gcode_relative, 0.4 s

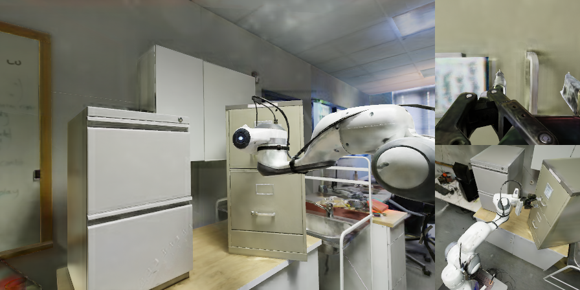R 726 -260 545, 48 -87 -10, -5 9 -99, 66. Camera 36 510 545, 82 -58 2, -58 -82 -2

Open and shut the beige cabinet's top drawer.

G91 G1 X2.4 Y-2.7 Z1.4 A0.1 B-0.1 C0.6 S66.6
